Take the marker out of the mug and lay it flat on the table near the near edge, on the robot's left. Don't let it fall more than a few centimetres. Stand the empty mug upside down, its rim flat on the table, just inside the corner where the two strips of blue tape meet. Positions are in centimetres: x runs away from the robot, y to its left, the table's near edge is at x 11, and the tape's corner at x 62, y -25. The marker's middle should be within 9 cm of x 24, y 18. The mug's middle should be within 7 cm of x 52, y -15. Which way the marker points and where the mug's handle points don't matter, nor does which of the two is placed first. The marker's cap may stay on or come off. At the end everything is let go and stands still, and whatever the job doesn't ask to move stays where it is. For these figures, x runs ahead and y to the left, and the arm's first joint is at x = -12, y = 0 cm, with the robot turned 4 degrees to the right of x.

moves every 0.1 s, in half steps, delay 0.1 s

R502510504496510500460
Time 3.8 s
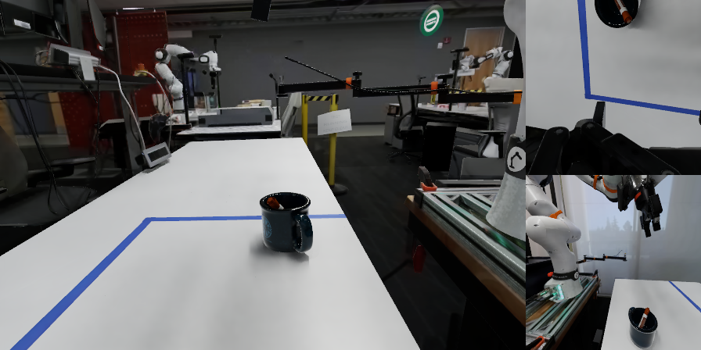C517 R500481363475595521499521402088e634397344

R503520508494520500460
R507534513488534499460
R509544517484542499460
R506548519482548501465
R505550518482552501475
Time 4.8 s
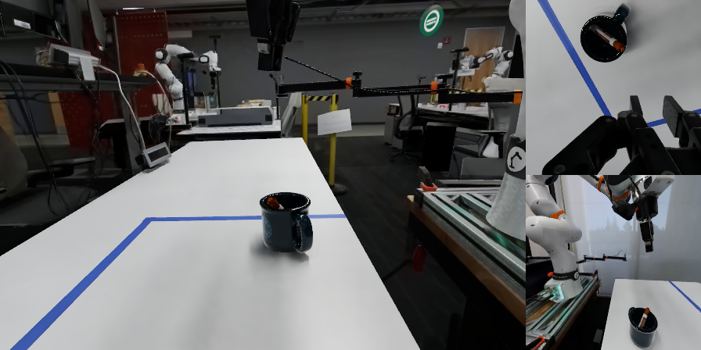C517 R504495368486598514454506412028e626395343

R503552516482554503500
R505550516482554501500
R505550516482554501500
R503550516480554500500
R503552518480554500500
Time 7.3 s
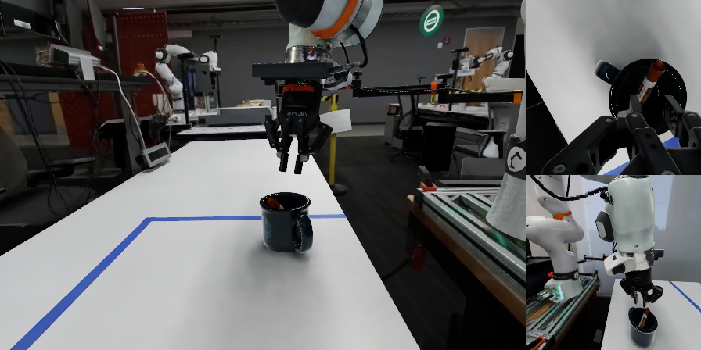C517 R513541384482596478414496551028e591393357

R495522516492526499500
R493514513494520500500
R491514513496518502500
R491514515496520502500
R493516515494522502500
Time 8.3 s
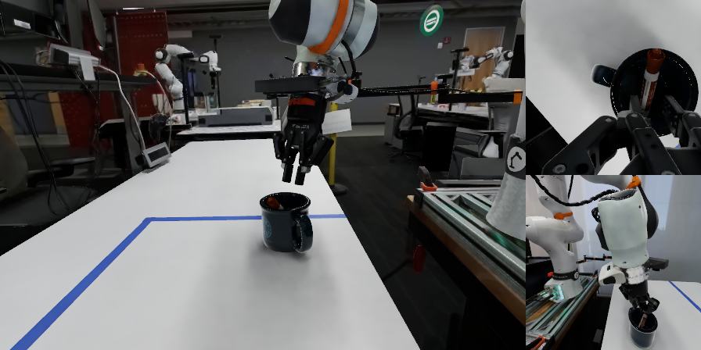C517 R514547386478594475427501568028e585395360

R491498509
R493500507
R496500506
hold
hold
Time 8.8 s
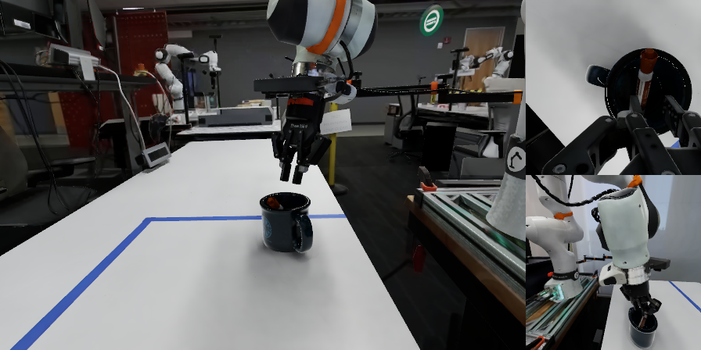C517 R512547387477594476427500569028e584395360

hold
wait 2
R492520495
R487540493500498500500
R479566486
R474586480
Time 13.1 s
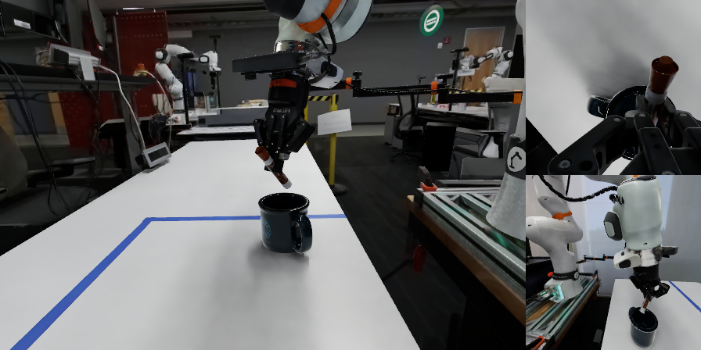C517 R504538379477594475426500568017e589394356

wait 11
R499506486504490500490
R501508468508482501490
R503514442516468499490
R504518424522458500490
R507520416526452502490
R507518414528452504490
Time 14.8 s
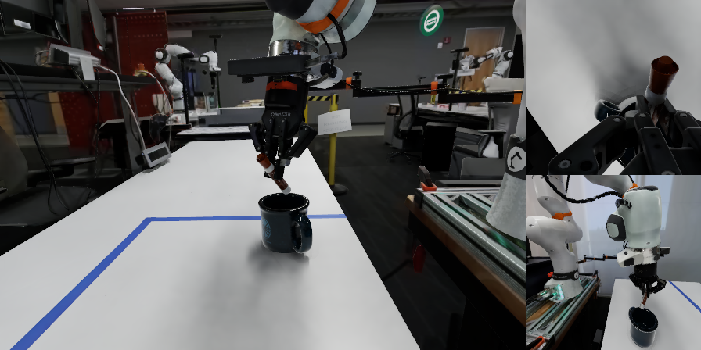C517 R504540372482596477418498558017e589394355

R509516416528452504490
R509516418528452504490
R507514418528452504490
R507514418528452504490
R505514418528452506490
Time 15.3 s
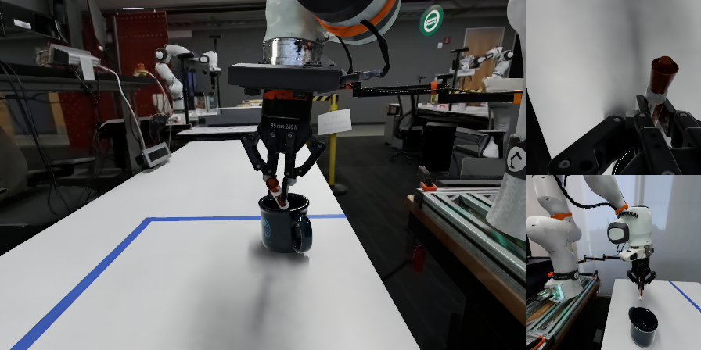C517 R505543354488599489403491524017e588394351

R505516416526452506490
R503518414524454506490
R503520412522454504490
R501528414522454504490
R497536417520452504490
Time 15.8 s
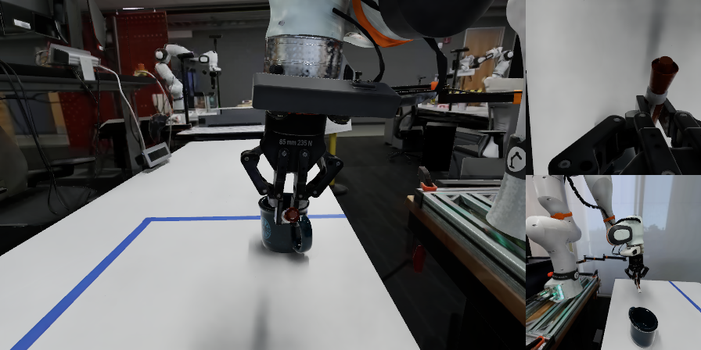C517 R508546338489599504401489489017e586394348

R490548421518452503490
R488558421518452501490
R489566419518454499490
R488570421520454498490
R486572423520454498490
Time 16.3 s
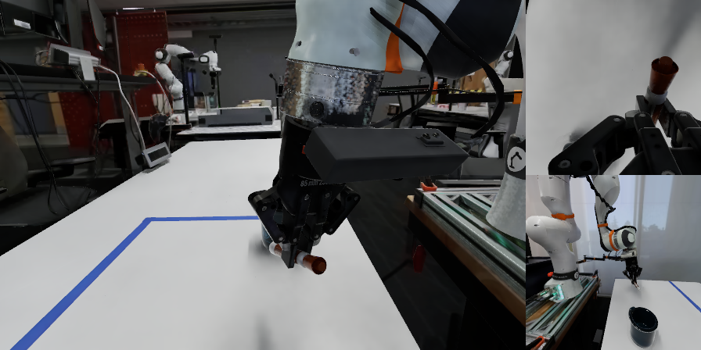C517 R509554326484598514410491457017e575398348

R486574423522452498490
R487580433518460497490
R491586441514468497490
R491588459508480499490
R492588473504488498490
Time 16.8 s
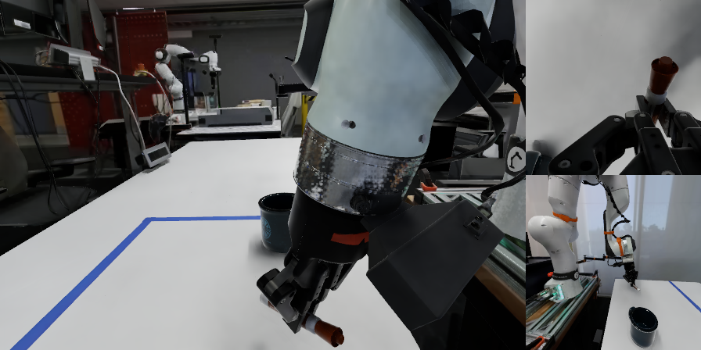C517 R509566315479595522424499435017e561406343

R493574483500494498490
R495558486
R495536484
R497520482
R499510482498496500519
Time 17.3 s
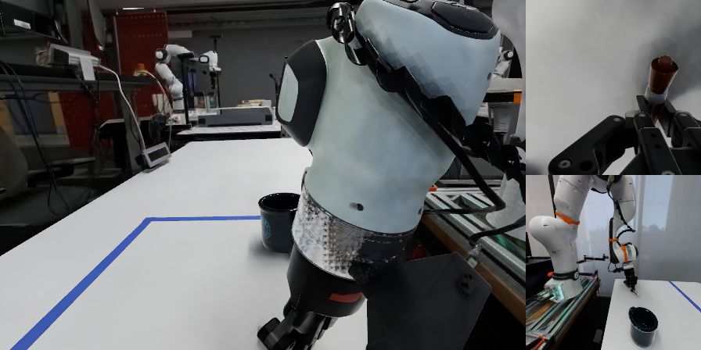C517 R508576315479595523426500433017e551413340

R501508482500496498519
R503508484500498498518
R505508484498498498509
R505506488
R505504492
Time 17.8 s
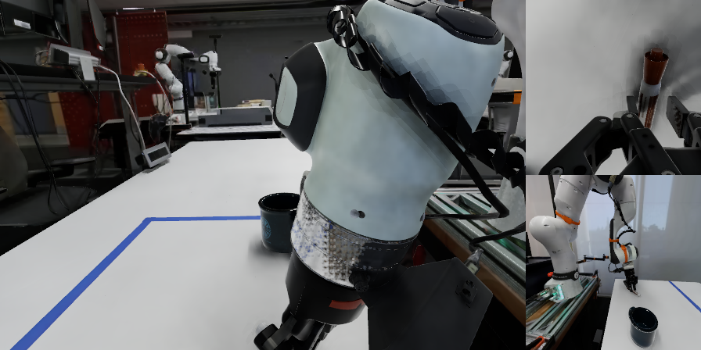C517 R508577313479595523427500432035e551414339

R502502496
hold
hold
hold
hold
R504476504
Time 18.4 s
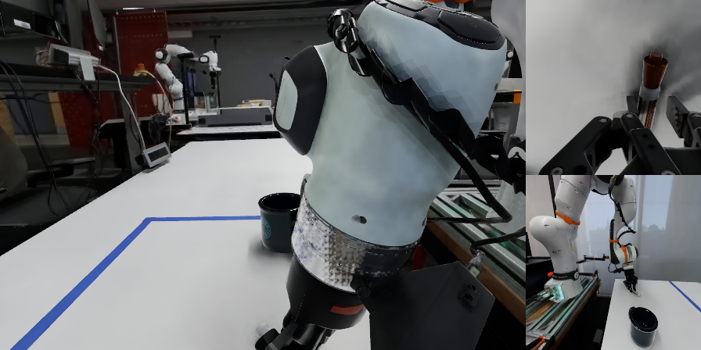C517 R508578313479595523427500432035e550414339

R505454510
R509428541494504496520
R516404572491506493520
R523392610487510493516
R531390637485512491506
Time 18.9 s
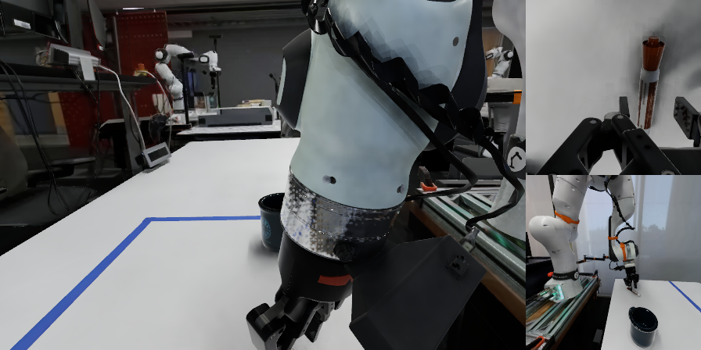C517 R507572316483596521423501436052e555410342

R533414609490506495500
R536428595492504495500
R538436579492504495500
R538438579491504493500
R531448565494502498500
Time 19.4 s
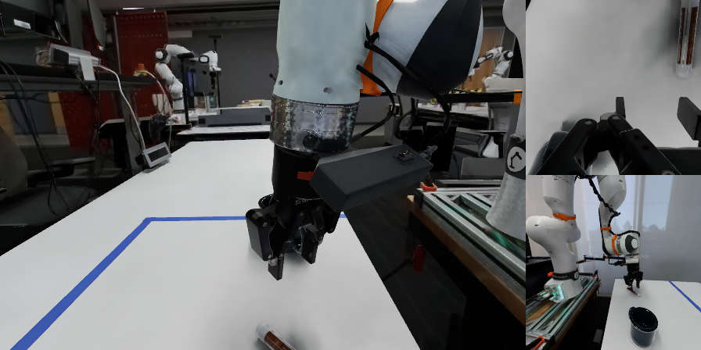C517 R509560333489598514419500442055e569401351

R532456573494502498500
R536462579494504496500
R537466589493504493500
R534476597492504495500
R534484595494504496500
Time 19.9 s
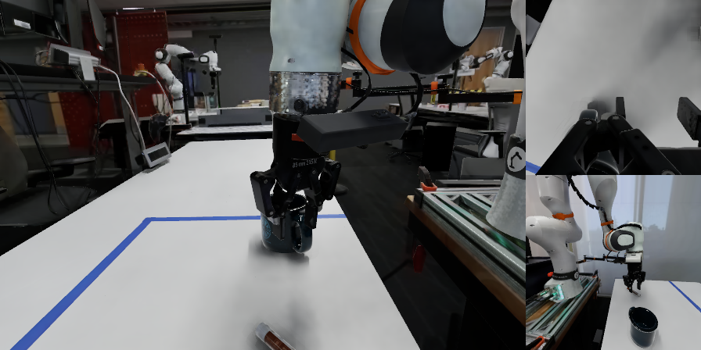C517 R511553348494600507415499448055e579396352

R535492587495504494500
R532496575495502494500
R528496552
R527498542498498494500
R525498536498498494500
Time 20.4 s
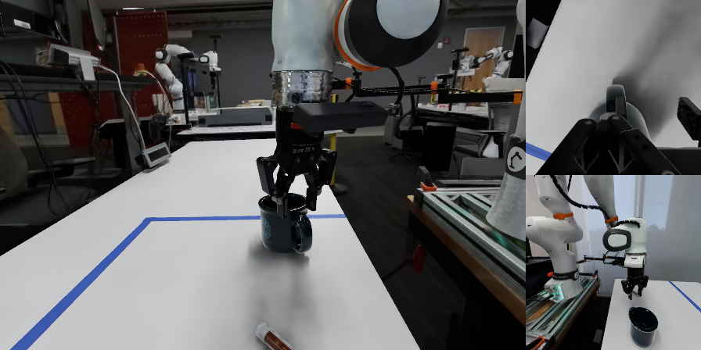C517 R514553362496600503412498452055e582395355

R525500534498500494500
R525500532498500494500
R526502528499498492500
R524502526499498492500
R524502524497498492500
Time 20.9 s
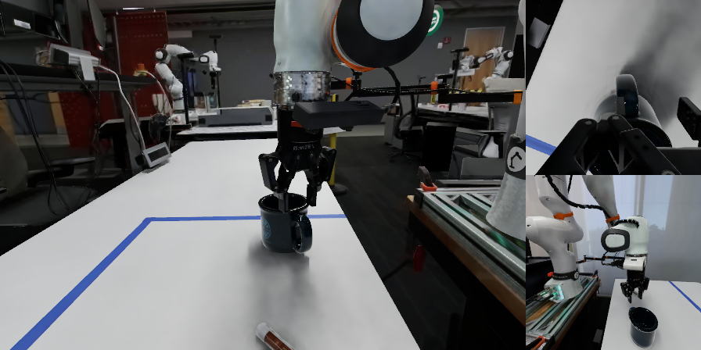C517 R515553367496600502411498454055e582396356

R524504526497498492500
R520502520497498492500
R519502514499498492500
R517502509498496494500
R516502505498496494500
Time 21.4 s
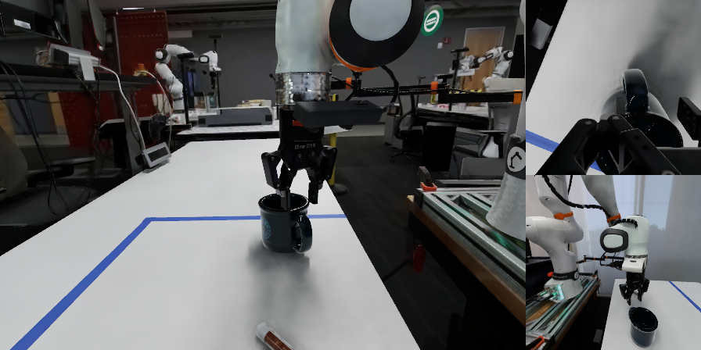C517 R516553370497600501411498455055e582396356

R516502505498496494500
R516502505498496494500
R514502505498496494500
R508500503
hold
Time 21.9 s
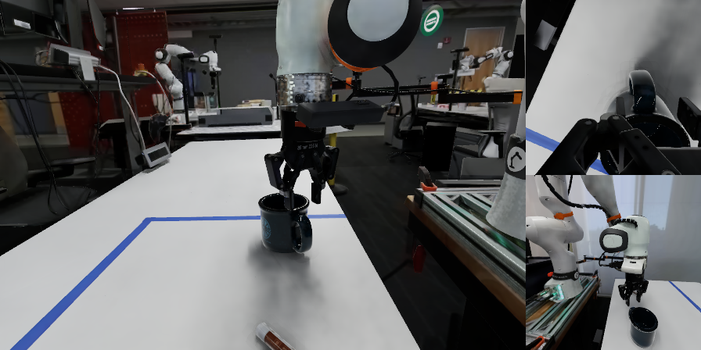C517 R517553370499600501411499454055e582396357

R498496498
R496496496
hold
hold
hold
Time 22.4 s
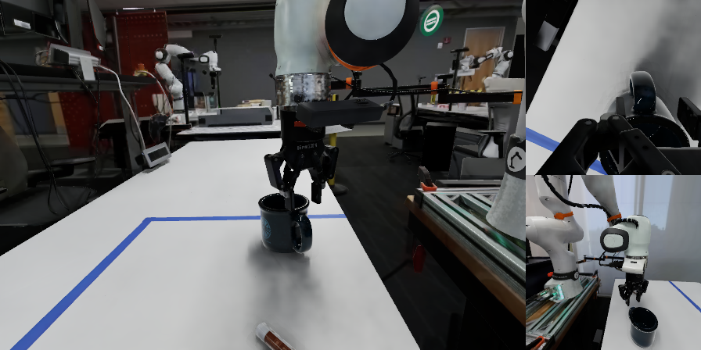C517 R517553370500600500412500453055e582396357

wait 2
R502516502
R502534502502496500500
R504556500
R500574502
R496576502
R492570499
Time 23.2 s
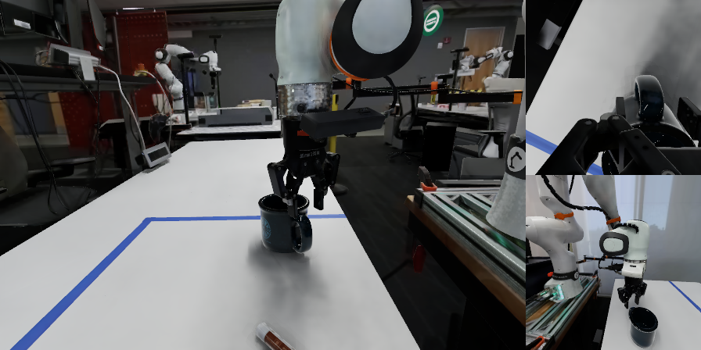C517 R519558371501600501413502451055e578397359

R488558497
R486546495
R486532495
R488522495
R488514495502500506460
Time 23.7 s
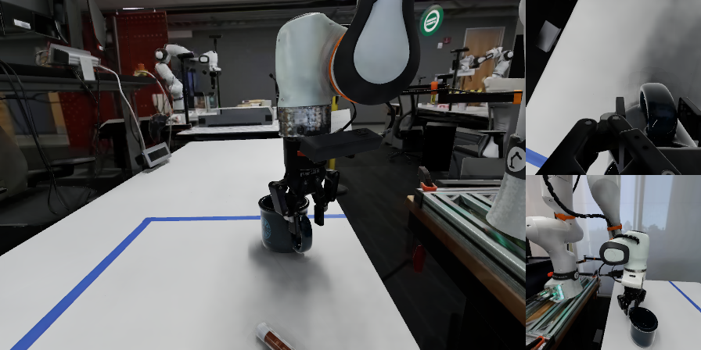C517 R519565371502600500413502451055e569401363

R490512495502500506460
R494510496502500504460
R498508496500500502460
R500504498500500500470
R500502500500500500475
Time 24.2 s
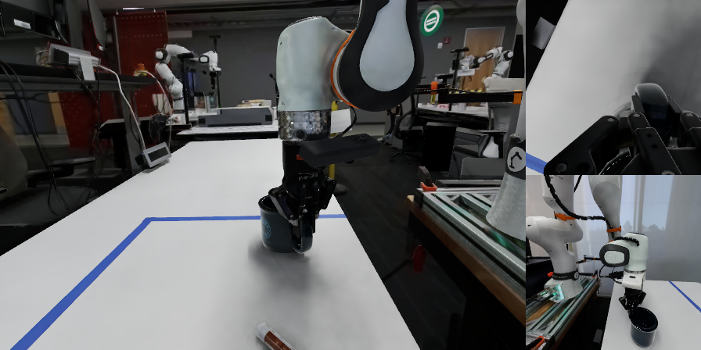C517 R518567371500600501413500451025e567402363

R500502498500500500475
R500502498500500500475
hold
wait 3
R498492504490500495490
R495482508483500491490
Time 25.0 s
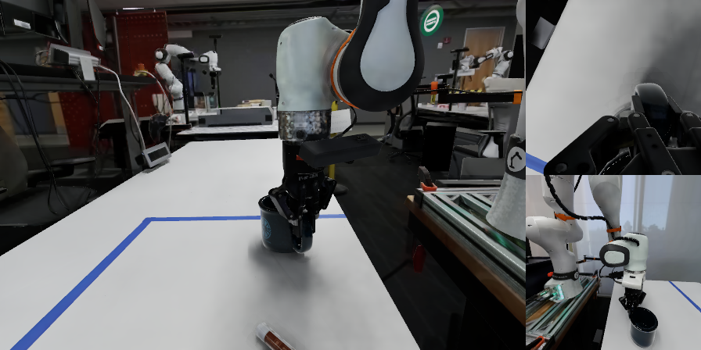C517 R518567371500600501413500451025e567402363

R493466515471500484490
R490452525464498479490
R487442533458496476490
R485436535456496476490
R486438527458496478490
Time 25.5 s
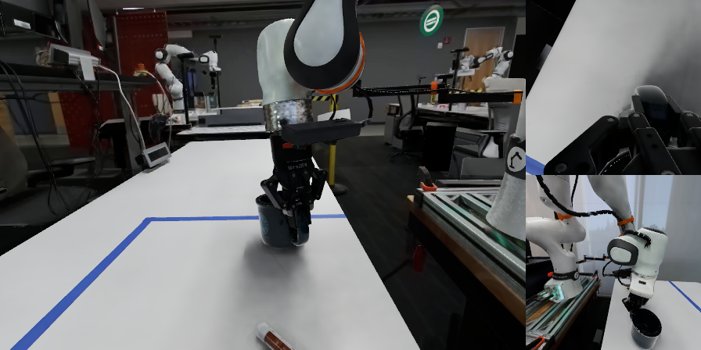C517 R516563374511598484412502452025e571402370

R481444516459496483490
R482456503471496490490
R483466493478496496490
R487472485486496499490
R494474481488496501490
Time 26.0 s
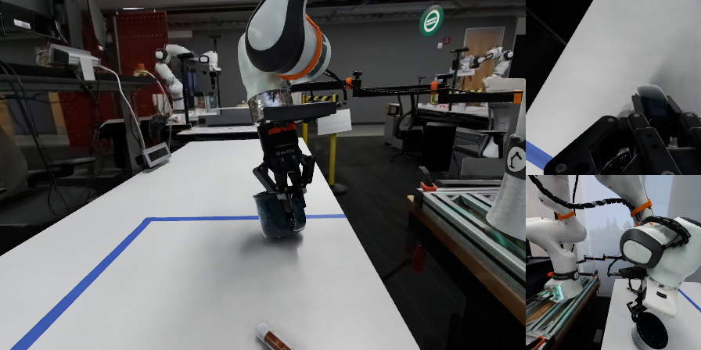C517 R515558379520593470412503452025e571404376

R495474484490498501490
R497474484490498501490
R497474490492498501490
R498478498
R502482502
